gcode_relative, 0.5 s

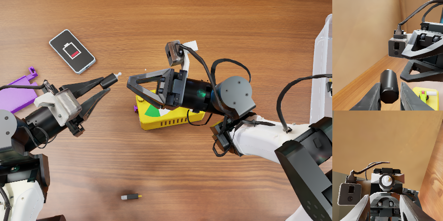R 288 83 253, 15 97 17, 20 14 -97, 28. L 281 143 259, 58 -81 3, -79 -57 -21, 17. Camera 19 35 906, 31 -2 -95, -1 -100 1

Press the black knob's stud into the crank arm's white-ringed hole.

T1 G91 G1 X30.4 Y-22.6 Z7.7 A-10.3 B-12.2 C-2.4 S27.7
T2 G91 G1 X43.7 Y-17.5 Z-2.3 A-2.6 B14.8 C1.7 S0.0
